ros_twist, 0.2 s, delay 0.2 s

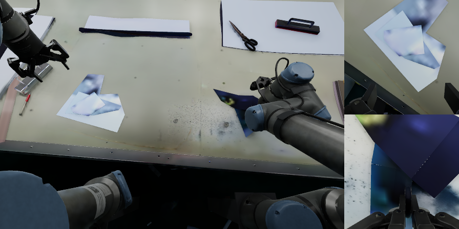R 405 -375 45, 0 0 -100, 34 -94 0, 9. L 444 414 289, 0 0 -100, 58 -81 0, 87. Camera 72 0 757, 43 1 -90, 1 -100 -1

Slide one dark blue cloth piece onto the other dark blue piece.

right_twist: {linear: {x: -0.011, y: 0.002, z: 0.000}, angular: {x: -0.01, y: 0.00, z: 0.98}}
right_gripper: {position: 0.000}
left_twist: {linear: {x: 0.000, y: 0.000, z: 0.000}, angular: {x: 0.00, y: 0.00, z: 0.00}}
left_gripper: {position: 0.087}
